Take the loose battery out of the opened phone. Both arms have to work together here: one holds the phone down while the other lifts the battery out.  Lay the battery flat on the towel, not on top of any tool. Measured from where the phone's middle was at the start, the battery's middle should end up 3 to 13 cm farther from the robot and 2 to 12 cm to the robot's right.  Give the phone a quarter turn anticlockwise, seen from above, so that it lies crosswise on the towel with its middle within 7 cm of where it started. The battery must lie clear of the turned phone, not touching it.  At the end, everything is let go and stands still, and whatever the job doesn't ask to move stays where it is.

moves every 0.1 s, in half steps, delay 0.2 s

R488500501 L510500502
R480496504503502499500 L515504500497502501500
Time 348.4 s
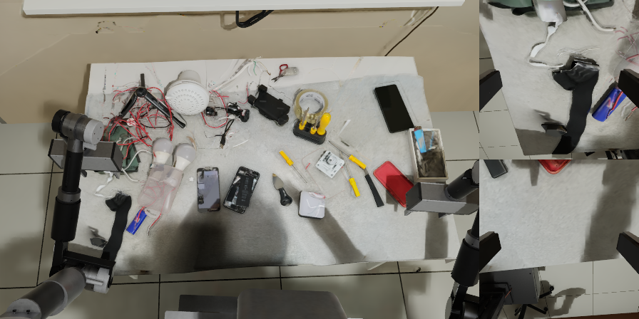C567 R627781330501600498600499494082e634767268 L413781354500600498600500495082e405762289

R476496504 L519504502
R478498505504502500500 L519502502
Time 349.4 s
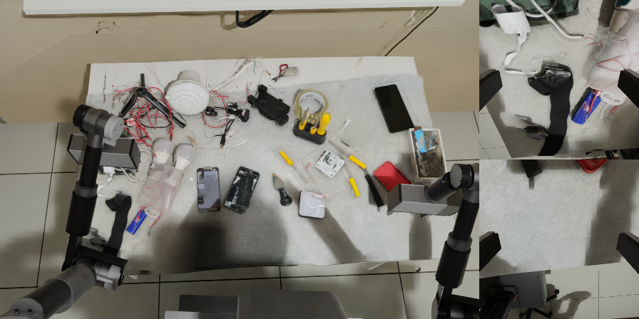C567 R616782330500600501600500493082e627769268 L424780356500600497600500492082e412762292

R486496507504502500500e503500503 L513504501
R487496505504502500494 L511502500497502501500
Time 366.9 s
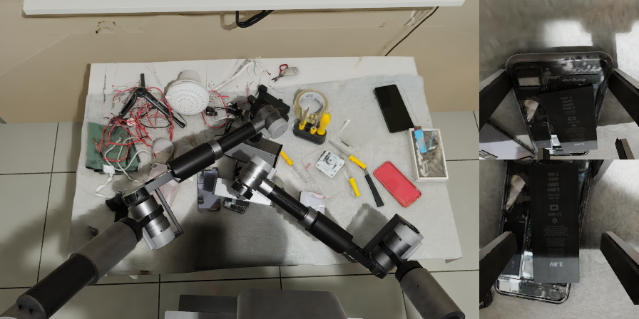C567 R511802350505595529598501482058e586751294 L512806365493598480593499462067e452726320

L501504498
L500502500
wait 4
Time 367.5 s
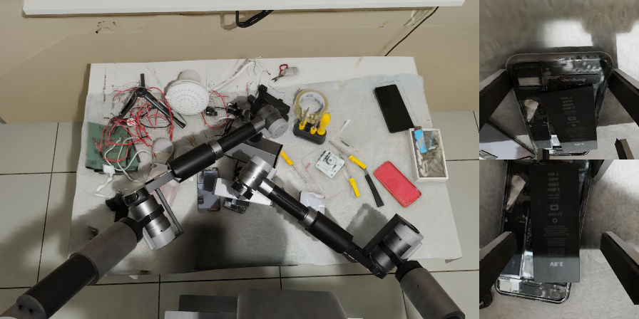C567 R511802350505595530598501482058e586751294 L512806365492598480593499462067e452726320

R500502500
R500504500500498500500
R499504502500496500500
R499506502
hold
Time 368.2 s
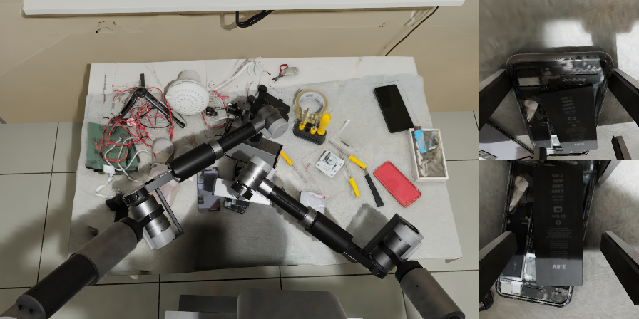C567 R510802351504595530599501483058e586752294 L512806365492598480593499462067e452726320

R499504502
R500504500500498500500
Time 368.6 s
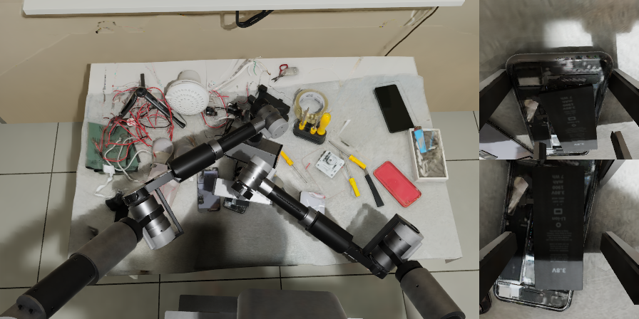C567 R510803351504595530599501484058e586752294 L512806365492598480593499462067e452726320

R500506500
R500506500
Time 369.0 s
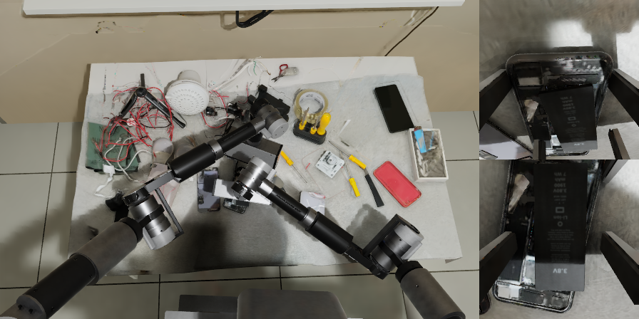C567 R510804351504595530599501485058e586752294 L512806365492598480593499462067e452726320

R500504500
R500506500
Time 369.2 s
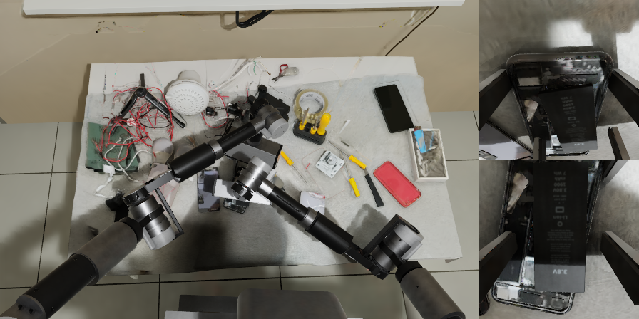C567 R510804351504595530599501485058e586752294 L512806365492598480593499462067e452726320

R500506500
R498506499
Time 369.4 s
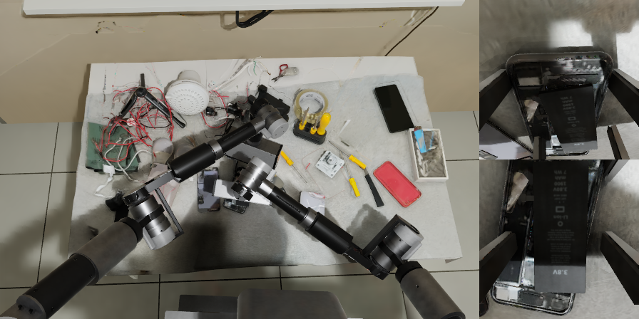C567 R510805351504595530599501485058e586752293 L512806365492598480593499462067e452726320

R500504500
R500500500
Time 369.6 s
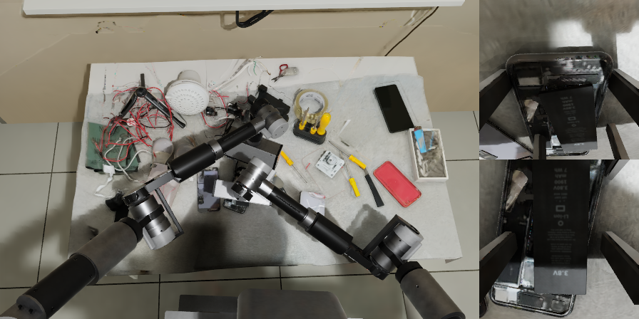C567 R510805351504595530599501485058e586752293 L512806365493598480593499462067e452726320

hold
hold
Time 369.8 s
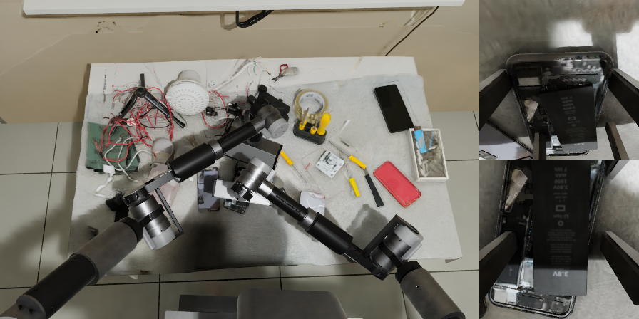C567 R510805351504595530599501485058e586752293 L512806365493598480593499462067e452726320

hold
R500500500500500500493
R500498500500500500493
R500498500500500500460
R500500500500500500460
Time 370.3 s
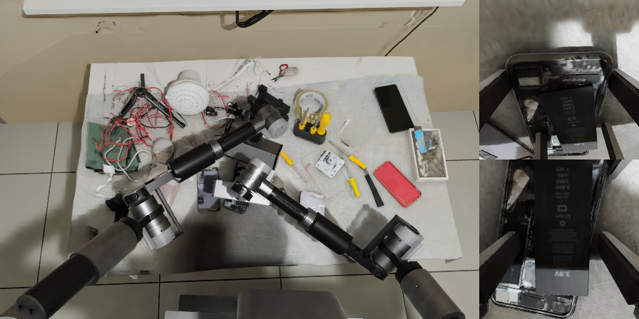C567 R509805351503595530599501485053e586752293 L512806365493598480593499462067e452726320

R500500500500500500464
R500498500500500500464
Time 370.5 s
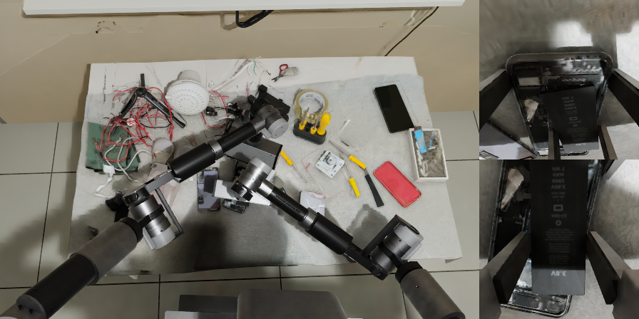C567 R510805351504595530599500485037e586752293 L512806365492598480592499462067e452726320

R499498502500500500464
R499500502
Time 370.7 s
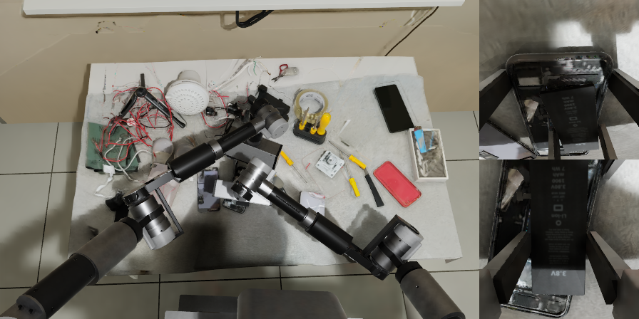C567 R510805351504595530599500485037e586752293 L512806365492598480592499462067e452726320

hold
hold
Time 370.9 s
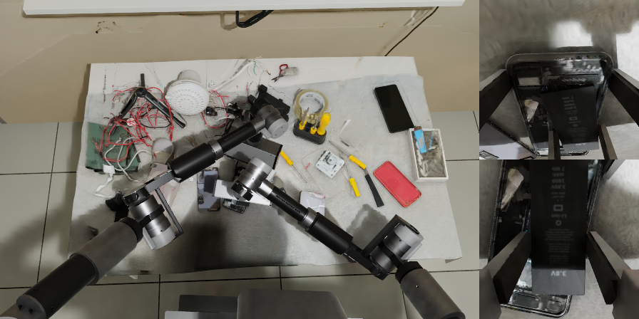C567 R510805351504595530599500485037e586752293 L512806365492598480592499462067e452726320

hold
R500488496500498500490
R500476491500496500490
R501478494502496501490
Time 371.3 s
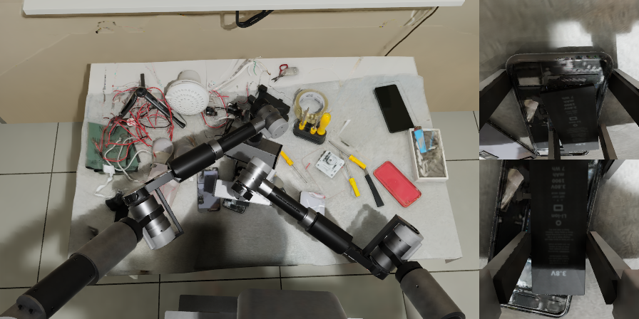C567 R510805351504595530599500485037e586752293 L512806365492598480592499462067e452726320

R505482489502490501490
R510482483500484500490
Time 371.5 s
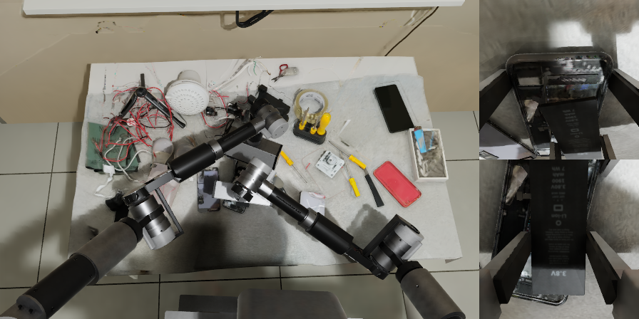C567 R510803350504595530599500487037e587752294 L512806365492598480592499462067e452726320

R512482483500484500490
R510488487500488500490
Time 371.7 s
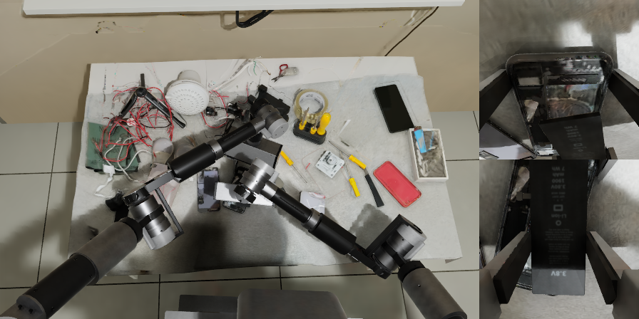C567 R510801349502595531600501490037e588752294 L512806365492598480592499462067e452726320

R514490489500486500490
R519490487500482500490
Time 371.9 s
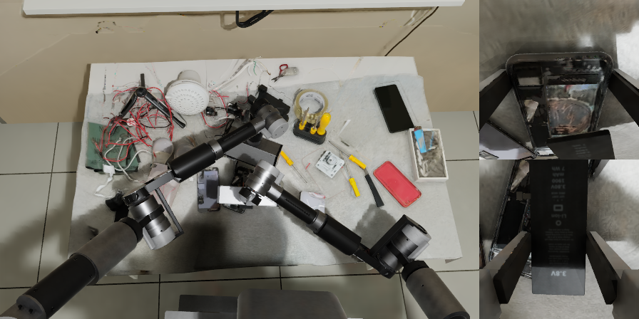C567 R512799347500595531600501497037e591753294 L512806365492598480592499462067e452726320

R523490488500482500490
R517492492500488500490
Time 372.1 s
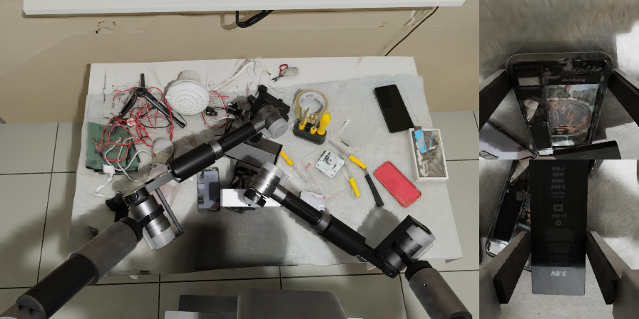C567 R513798345498595531600501504037e594754294 L512806365492598480592499462067e452726320

R520494496500488500490e520512489 L498496499500496500490
R525496494500484500490e528516486 L498492499500492500490
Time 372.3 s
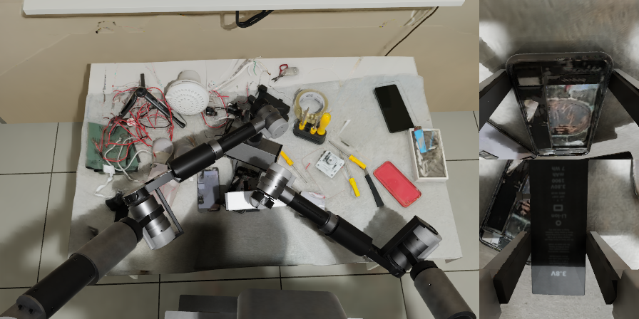C567 R515797344496595530600501509037e597754295 L512806365492598480592499462067e452726320

R526496492500484500490 L498492499500492500490
R517498497500490500490 L498494499
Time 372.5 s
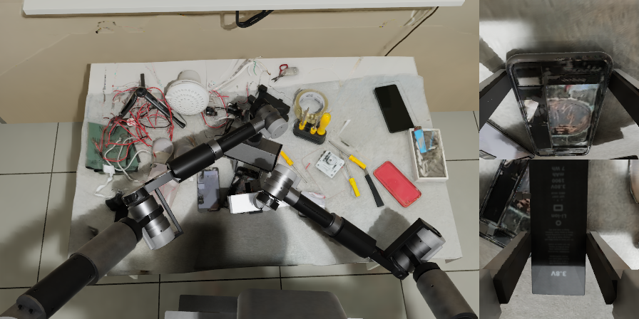C567 R517797343495595530599500515037e599755294 L512806365493598480593499463067e452726320

R517498501500490500490 L497496497500488500490
R524498500500486500490 L496496494500476500490
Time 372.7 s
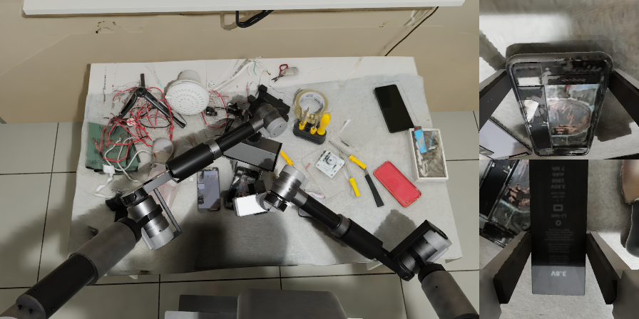C567 R520796342493595530598500522037e603756293 L511805365494598480594499466067e451727320

R528498502502486501490 L494498493500476500490
R528498506500486500490 L494498493500476500490
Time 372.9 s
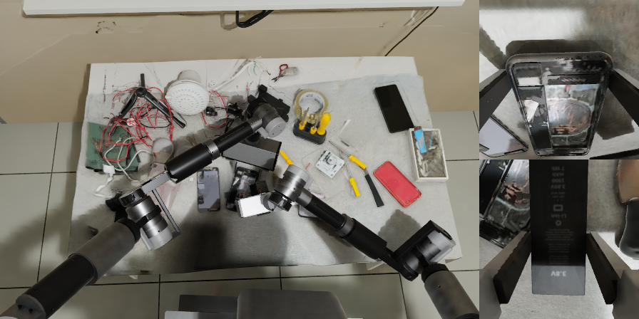C567 R522796342492595529596500526037e606757293 L511805364495598480596499473067e450728320

R529496509500486500490e528504495 L494500493500474500490
R525496509500488500490e525506494 L494502493500476500490
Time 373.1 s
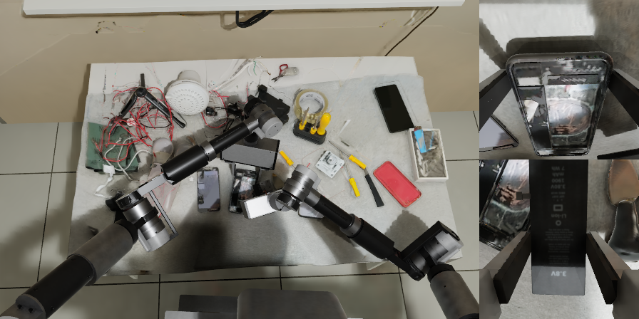C567 R525796342490595529595500532037e610757293 L511804363497598479598499482067e448730319

R522498510500488500490 L494502493500476500490
R521496516500486500490 L493500492500474500490e470514499
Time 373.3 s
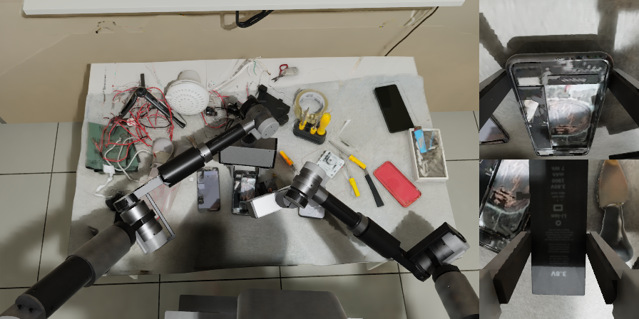C567 R527795343488595528593500537037e613757293 L511804362499598479600499492067e446732318

R521498516500488500490 L493500492498476499490e471510502
R519500517502486501490 L490500493500476500490
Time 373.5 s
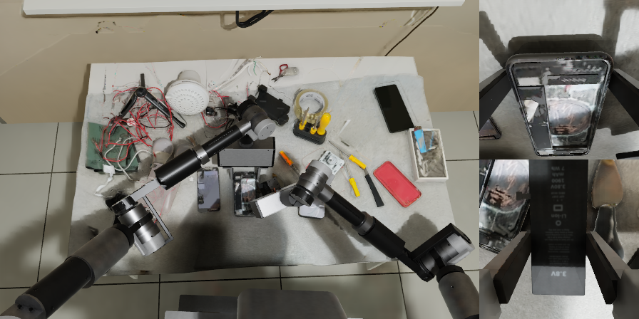C567 R529795344487595527591501542037e615757293 L510804362501598479600499503067e444734318

R519500522500484500490 L493500492500474500490
R517500521500486500490 L493502492500478500490
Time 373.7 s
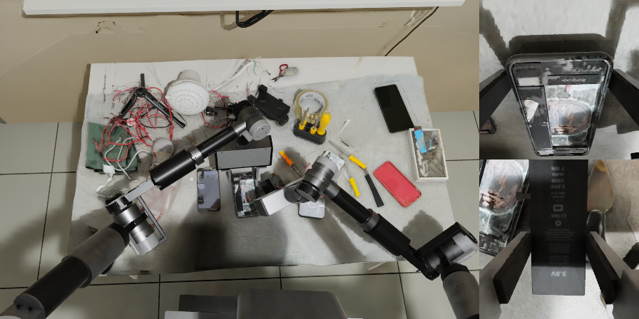C567 R531795346485595526588501547037e618756294 L509804361503598479599499512067e441736318

R512500523500486500490 L493502490500478500490
R511502525501484498490 L494502489500474500490
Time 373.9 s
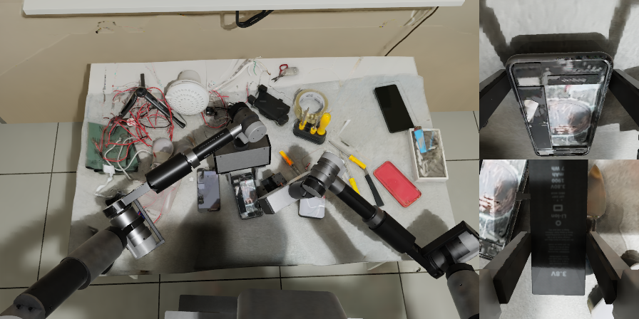C567 R533795348483595525585501553037e621755295 L509804360506598479598499522067e439738316

R511500525501484498490 L493502490500476500490e472514494
R506500525500482500490 L493502490500478500490e470510498
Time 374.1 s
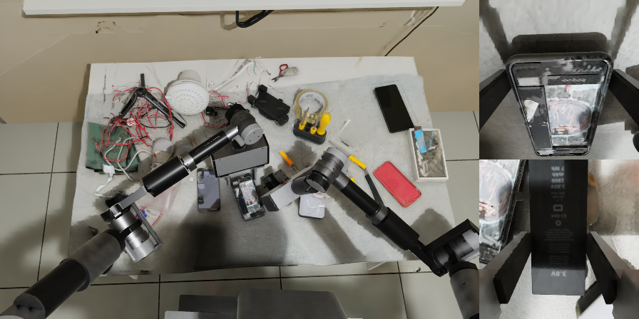C567 R534795350482595524581501558037e623754296 L508804359508598480595499531067e437740315

R505500528500482500490 L491500491500476500490
R505500528500482500490 L492500490500476500490
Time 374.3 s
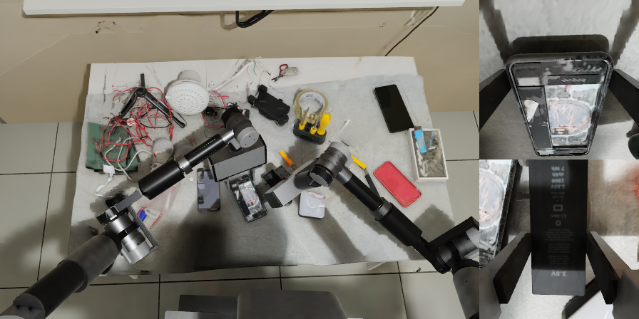C567 R535795353480595523577501563037e624753297 L507804357509598480592499540067e435742314

R501500527500480500490e498494505 L493502490500476500490
R498500528500480500490e491496505 L494502489498478499490
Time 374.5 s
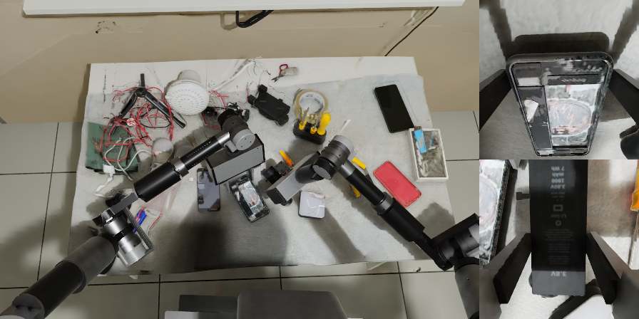C567 R535795356478595522572501569037e625752299 L507804356511598481588499548067e432744313

R495500526500482500490 L494502489498478499490
R495500515500488500490 L496502494500484500490
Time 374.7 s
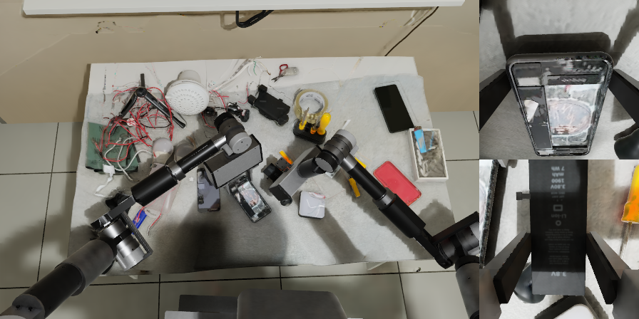C567 R536796359477595520566500575037e625751300 L506804355513598482583499556067e431746311

R494502517500488500490 L496502494500486500490e481506498
R490504522500484500490 L495500491500482500490e478508495
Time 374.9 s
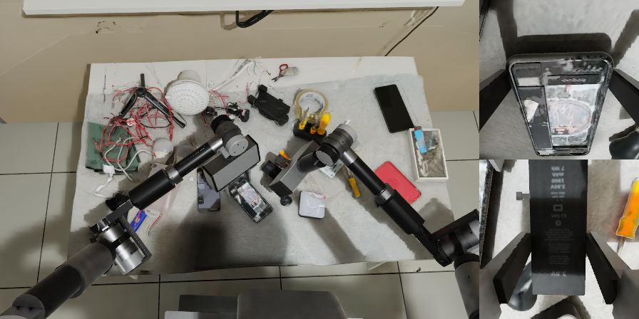C567 R535796362476595518562501579037e624750301 L506804354515597483578499562067e430748309

R488504525500484500490e480496504 L493500492500480500490
R491504520500486500490e480502500 L495502491500484500490
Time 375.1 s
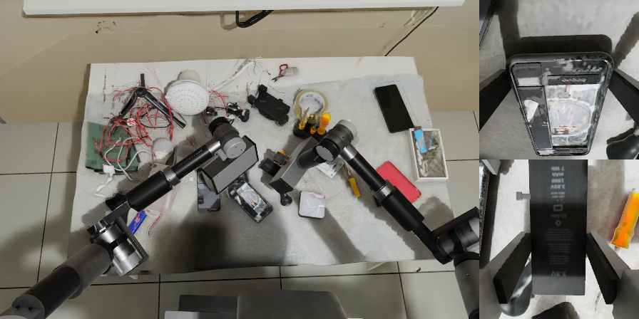C567 R534796364474595517557501582037e623749302 L505804354516597484574499567067e428749309

R487504518499488502490 L495502491500484500490
R486504520500486500490 L495500491500480500490
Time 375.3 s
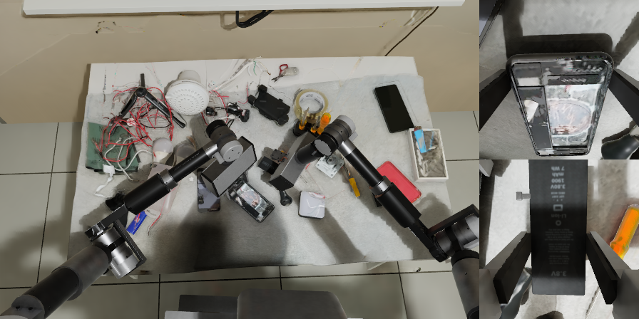C567 R533797366474595515552500586037e621748303 L505804353517597485569499573067e427750307

R486504522500486500490 L495500491500480500490
R485504519500486500490 L497502492500484500490
